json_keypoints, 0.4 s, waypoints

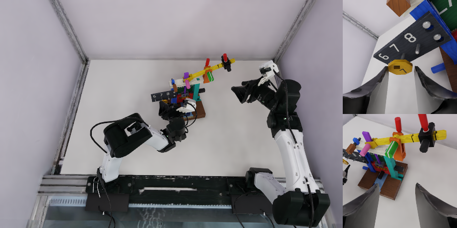R 321 -224 322, 81 57 -14, 56 -82 -10, 50. L 341 69 155, 98 21 2, 17 -71 -68, 33. Camera -185 27 990, 49 1 -87, 1 -100 -1
{"right": {"points": [223.5, -291.8, 338.6, 301.5, -195.1, 325.9, 340.3, -252.4, 318.6]}, "left": {"points": [224.0, 43.1, 152.5, 345.8, 49.5, 136.9, 336.7, 87.6, 173.2]}}

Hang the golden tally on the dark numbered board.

{"right": {"points": [223.4, -291.8, 338.9, 301.6, -195.1, 326.1, 340.3, -252.4, 318.8]}, "left": {"points": [232.3, 47.4, 144.3, 350.9, 67.8, 138.6, 347.3, 82.2, 152.0]}}
